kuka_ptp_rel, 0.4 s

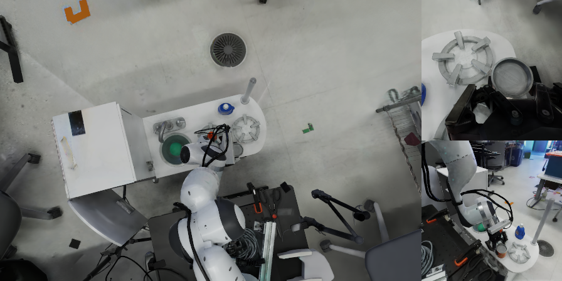R joints 17 78 -16 -91 -46 147 -29, 533 -95 36, -4 -64 -77, -100 8 -1, 63. Camera 497 21 1503, 7 -1 -100, -19 -98 -1

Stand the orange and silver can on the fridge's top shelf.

PTP_REL {A1 6.35, A2 -12.48, A3 -3.71, A4 -15.09, A5 -9.09, A6 6.87, A7 -0.35}
GRIP(23.2)
